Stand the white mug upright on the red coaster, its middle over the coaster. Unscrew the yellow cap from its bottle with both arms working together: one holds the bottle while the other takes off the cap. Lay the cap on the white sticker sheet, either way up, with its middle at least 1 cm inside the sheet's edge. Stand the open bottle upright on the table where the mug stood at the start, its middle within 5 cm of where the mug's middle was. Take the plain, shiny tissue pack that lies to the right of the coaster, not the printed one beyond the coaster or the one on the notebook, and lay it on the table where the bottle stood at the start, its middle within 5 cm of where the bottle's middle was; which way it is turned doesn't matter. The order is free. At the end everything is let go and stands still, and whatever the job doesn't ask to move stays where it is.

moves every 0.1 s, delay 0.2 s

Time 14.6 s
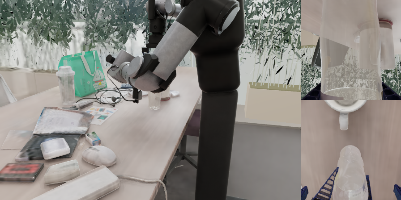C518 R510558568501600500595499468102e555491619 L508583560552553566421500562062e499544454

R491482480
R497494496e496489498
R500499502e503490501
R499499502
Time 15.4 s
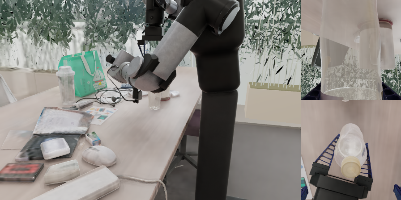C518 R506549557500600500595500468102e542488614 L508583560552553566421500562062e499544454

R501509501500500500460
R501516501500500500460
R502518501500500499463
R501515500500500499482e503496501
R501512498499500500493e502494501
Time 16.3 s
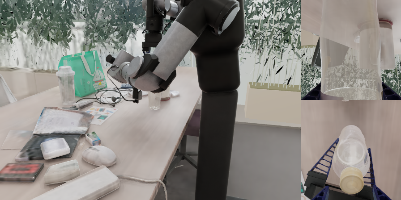C518 R506557557499600500595500468053e543489615 L508583560552553566421500562062e499544454

R501508499
R501506499e499496499
R501503499e499495499
hold
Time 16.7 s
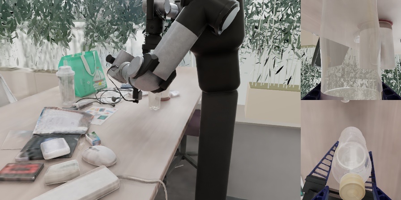C518 R506560557500600500595500468053e544490615 L508583560552553566421500562062e499544454

hold
hold
R500500500500500500460
R500500500500500500460
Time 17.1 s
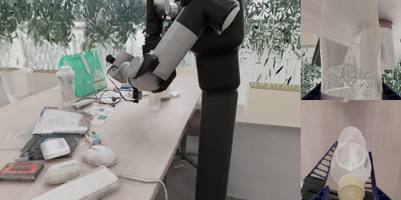C518 R506560557500600500595500468053e544489615 L508583560552553566421500562062e499544454

R500500500500500500462
R500500500500500500473
R500500500500500500473
R500500500500500500473
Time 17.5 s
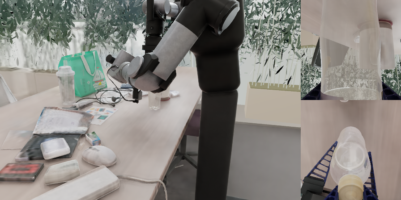C518 R506560557500600500595500468028e544489615 L508583560552553567421500562062e499544454

R500500500500476500490
R500500500500452500490
R499499499500447500490
R499499499500448500490
R500499499500448500490
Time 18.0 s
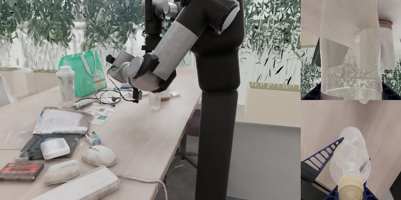C518 R506560558499600500599501515028e542489614 L508583560552553566421500562062e499544454

R500499499500448500490
R500498499501463500490
R500498499501478499490
R500498500500481499490
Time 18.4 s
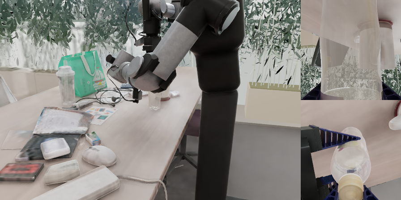C518 R506560557499600500561501580028e539490612 L508583560552553566421500562062e499544454

R500498500500481500490e498490499
R500498499500481500490e497488499
R500498500500481500490
R500497500500481500490
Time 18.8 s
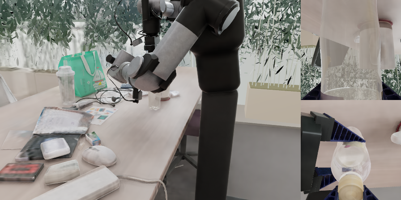C518 R506559557500600500533500594028e537488611 L508583560552553566421500562062e499544454

R500496499500482500490
R500489499500490500490
R500483499e500483499
R499488500e501485499
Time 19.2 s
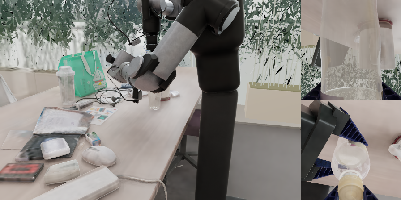C518 R506557557500600500508500600028e536486611 L508583560552553566421500562062e499544454

R498496502
hold
hold
hold
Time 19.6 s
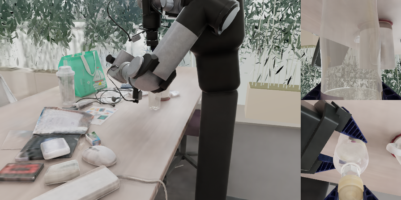C518 R506553557500600500506500600028e536482610 L508583560552553566421500562062e499544454

R489503501 L500500500500500500540
R477505502500499501490 L500500500500500500540
R473506503500499502490 L493493492500500500535
R473507503500499502490 L486487484500500500516
R475507503500500502490 L480483479
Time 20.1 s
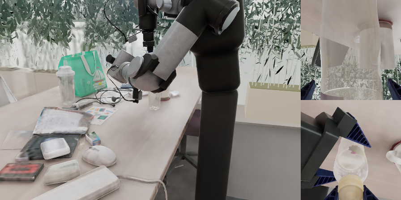C518 R500555558499600500505500600028e534483609 L508582560553553566421500562094e498544453

R478506502500500502490e492497494 L480481478
R483505501e493495494 L483484481
R481507502501499501490 L485486484
R476509502501499502490 L485487483501499500500
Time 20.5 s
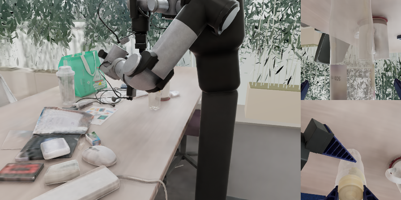C518 R490557559496600500505501600028e531484606 L501576551553553566421501562103e495541446

R474511500 L483488482501497500500
R475513499500499502490 L484490480500497500500
R478517498 L484491480500497500500
R481520497500500502490 L484492480500497500500
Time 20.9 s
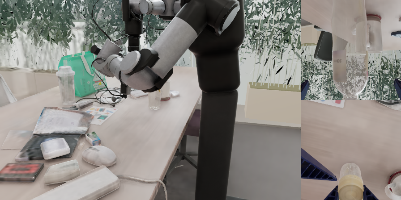C518 R480561559493600500503500600028e527486603 L495571544551553568420500560103e494539440

R483522495500499502490 L484495479500497500500
R483522495 L484496478500497500500
R483522495500500501490 L484496478499497500500
R482522495500500502490 L484496479500497500500
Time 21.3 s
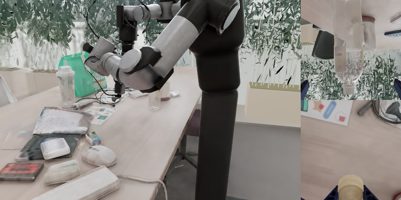C518 R472569557490600500501500600028e523490598 L488568535548553570417500557103e493537433

R483522494500499502490 L484496479500497500500
R483522495 L483498478
R483522495500499501490 L482497478500497500500
R483522495500499502490 L482497478500496500500
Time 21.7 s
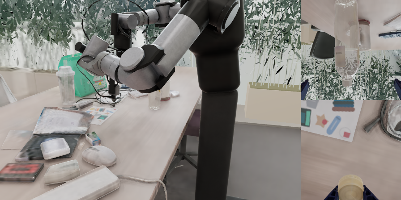C518 R464577554487599500500500600028e519495593 L482566526545553572416500554103e494535427

R483522495 L484498478500497500500
R483522495500500501490 L484497478500497500500
R483522495501500502490 L483497478499496500500
R483523496501499502490 L482497478499496500500
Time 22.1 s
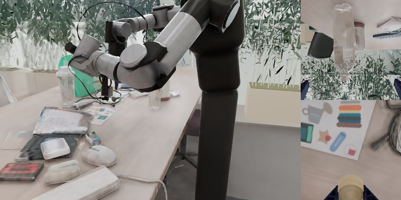C518 R456586552485599499498501600028e515500586 L476564517542553574413500550103e494533422

R484523495 L483497478
R485524496500500502490 L483498478500497500500
R488525497e498519482 L483497479500496500500
R492527498500499501490 L483497478500497499500
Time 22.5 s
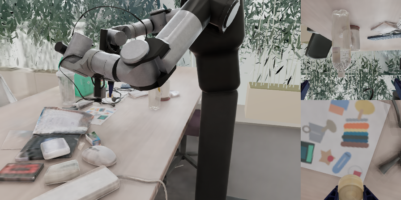C518 R449594549481598499497500600028e513505578 L469563508539553575411500547103e494530418

R497517497 L490498486
R499515500 L490498489500498500500
R498518500 L490497488
R500519499 L489498487500498500500
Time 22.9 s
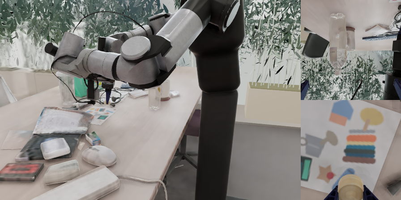C518 R445603548480598499496500600028e512511572 L464562500537553576410500543103e494528415

R501511500 L493498492
R502507500 L494498493500498500500
R501505499 L494499493
R502505499 L494499492
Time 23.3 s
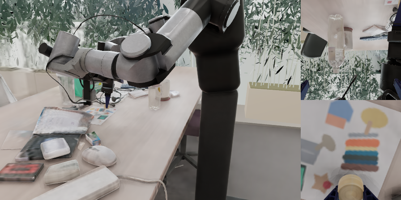C518 R445608548480598499496500600028e512514568 L461561496535553577409500542103e494527414

R502504499 L495499493
R502505499 L495498494500499500500e498492494
R501505499 L495498494e498492494
R501504499 L495500494
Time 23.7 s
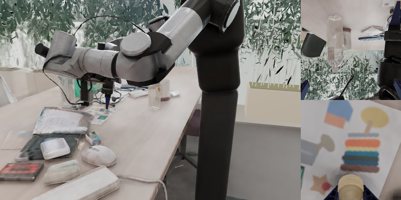C518 R445609548480598499496500600028e512514567 L459561494535552578409500541103e494526413

R501503499 L498500497
R502502498
R502502498
R502502499
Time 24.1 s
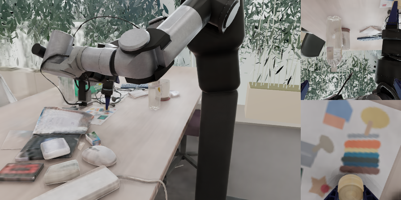C518 R445610548480598499496500600028e512515566 L458560492534553578408500540103e493524412

R501502500
hold
hold
hold
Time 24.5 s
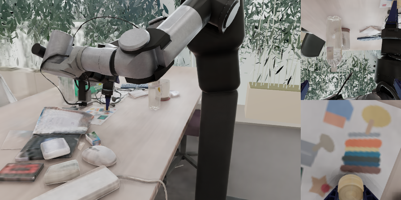C518 R445610548480598499496500600028e513515566 L458560492534553578408500540103e493524412

hold
R500498500500500501540
R500497500500500501540
R504485505500500500540
R507474508500501499529
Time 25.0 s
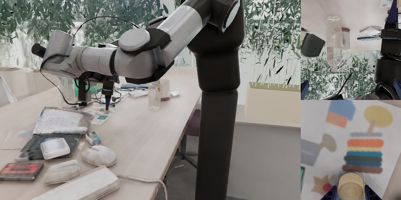C518 R445610548479598499496500600045e513514568 L458560492534553578408500540103e493524412

R511475515500504498515
R516481516500507497506
R519488520500508496500
R519491519499507496500
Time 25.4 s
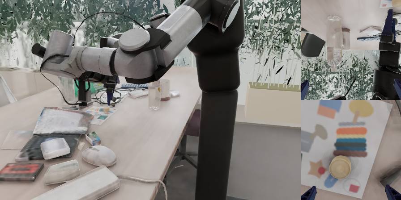C518 R449602553481598500501500600083e514510577 L458560492534553578408500540103e493524412

R520493520499508496500
R520494520499508496500
R520494519499508496500
R520494520499508496500
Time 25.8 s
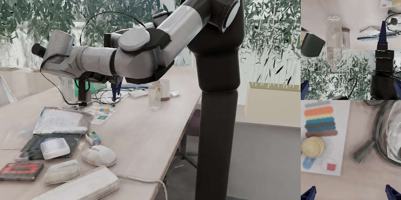C518 R457598561487599501512500599083e518508586 L458560492534553578408500540103e493524412

R520495520499508496500
R520495520499508496500
R520495520499508496500
R519495520499508496500e515501515
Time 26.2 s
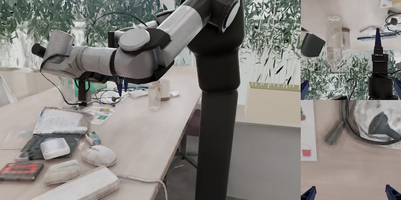C518 R465596570493600502524500597083e522506594 L458560492534553578408500540103e493524412

R519495520498508496500e515502515
R520495520498509497500
R520495521498509497500
R520496520498508496500
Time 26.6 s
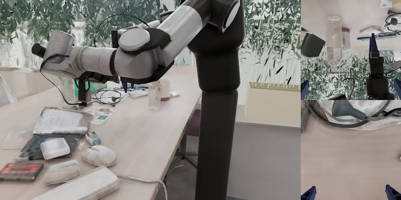C518 R472594579499600500535500594083e527506600 L458560492534553578408500540103e493524412

R520496520498508496500
R520496520498509496500
R520497521498509497500
R519497521498508497500
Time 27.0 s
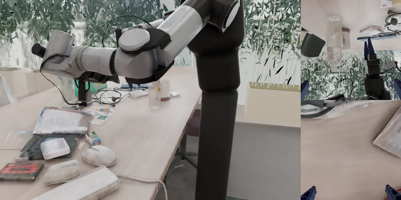C518 R480593587504600497546500589083e533504606 L458560492534553578408500540103e493524412

R520497521498508496500
R520497521498509496500
R520498522498509497500
R520498521497509497500
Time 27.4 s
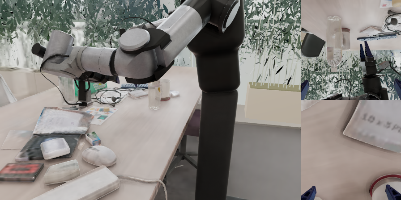C518 R488592596509599494556500583083e539503611 L458560492534553578408500540103e493524412

R520498521497509497500
R520498521498508497500
R520498521498508497500
R521498520497509497500e515503505
